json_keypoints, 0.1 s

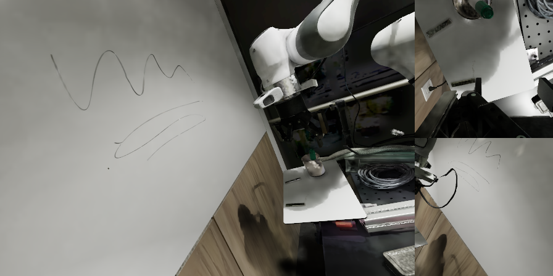R 307 62 213, -4 -2 -100, -98 21 4, 68. Camera 225 594 462, 60 -78 -18, -76 -49 -43
{"arm": {"points": [311.7, 63.6, 332.7, 350.0, 52.3, 211.3, 264.0, 70.8, 214.4]}}

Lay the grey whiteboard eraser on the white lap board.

{"arm": {"points": [296.3, 106.0, 304.3, 326.1, 75.7, 183.8, 247.5, 114.7, 186.5]}}
